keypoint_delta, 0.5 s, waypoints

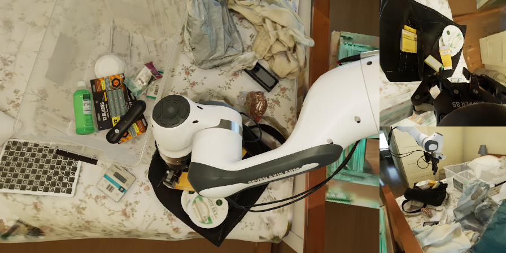R -24 803 -20, 3 95 -33, -44 -28 -85, 67. Camera 1038, 0 99 13, 100 0 0

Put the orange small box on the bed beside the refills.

R512555485488504511522497491
